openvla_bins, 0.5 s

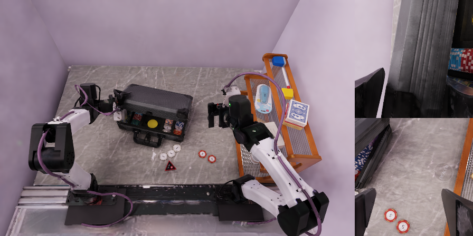R 176 -10 883, -20 -39 90, 98 -16 15, 86. L -219 -81 972, 87 -17 46, -1 93 36, 62. Camera 951, 4 -52 -85

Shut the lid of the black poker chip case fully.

128 128 128 128 128 128 255 121 127 132 132 125 126 218
